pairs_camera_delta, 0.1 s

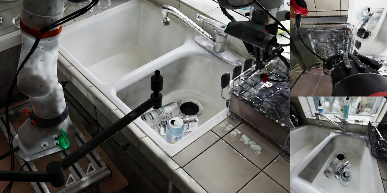R 359 -100 1034, 17 71 68, -63 -45 64, 8. Camera 832, 0 -72 -70

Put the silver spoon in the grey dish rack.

position x=+41 y=+50 z=+38 rotation rx=+2.6 ry=-2.5 rz=+0.3 grip=-8
